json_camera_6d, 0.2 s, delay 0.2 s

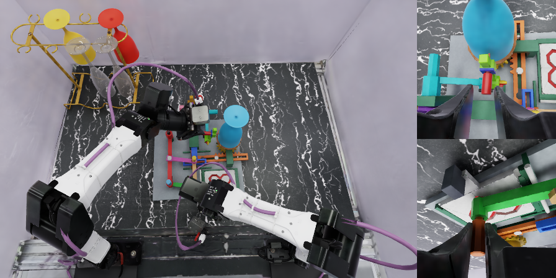R 39 177 756, 2 27 96, -87 -47 15, 15. L -20 -35 720, 85 6 52, 9 96 -26, 26. Camera 839, 1 -37 -93
{"right": {"position": [0.039, 0.177, 0.756], "rotation": [-0.490, 0.843, -0.222, -0.871, -0.468, 0.149], "gripper": 0.015}, "left": {"position": [-0.020, -0.035, 0.720], "rotation": [0.514, -0.265, -0.816, 0.087, 0.962, -0.258], "gripper": 0.026}}

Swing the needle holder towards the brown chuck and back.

{"right": {"position": [0.046, 0.169, 0.760], "rotation": [-0.473, 0.853, -0.221, -0.880, -0.449, 0.152], "gripper": 0.000}, "left": {"position": [-0.020, -0.034, 0.720], "rotation": [0.515, -0.265, -0.815, 0.085, 0.962, -0.259], "gripper": 0.026}}
